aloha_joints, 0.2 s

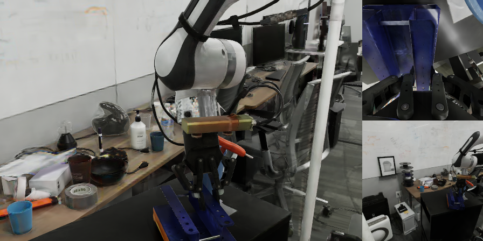R joints 3 25 -11 -124 23 125 16, 461 -15 81, -32 29 -90, -67 -74 0, 29. Camera 146 630 493, 48 -82 -31, -86 -51 0
[0.048, 0.443, -0.192, -2.162, 0.393, 2.189, 0.283, 0.32]

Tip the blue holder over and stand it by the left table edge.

[0.060, 0.281, -0.147, -2.258, 0.497, 2.192, 0.247, 0.00]
